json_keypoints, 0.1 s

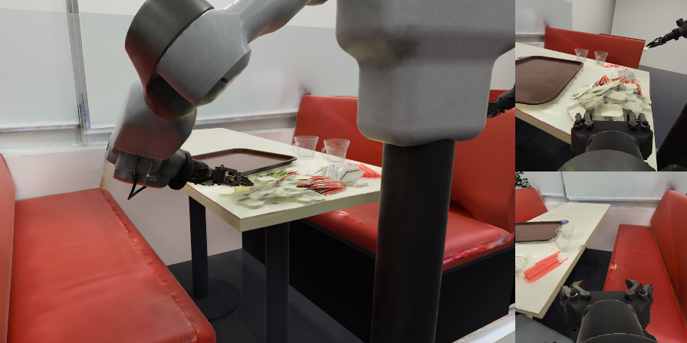R 300 -453 137, 76 30 -57, 38 -93 2, 89. L 250 276 42, 39 -84 -37, -87 -47 15, 61. Camera -617 567 288, 91 -35 -23, -36 -93 -1
{"right": {"points": [207.9, -488.8, 205.0, 278.9, -402.0, 135.7, 320.3, -503.2, 137.5]}, "left": {"points": [203.3, 377.5, 86.2, 215.0, 257.4, 48.0, 285.2, 295.1, 35.9]}}

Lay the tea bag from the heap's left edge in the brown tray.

{"left": {"points": [204.3, 377.0, 93.9, 218.4, 258.2, 55.8, 282.9, 292.2, 45.2]}}
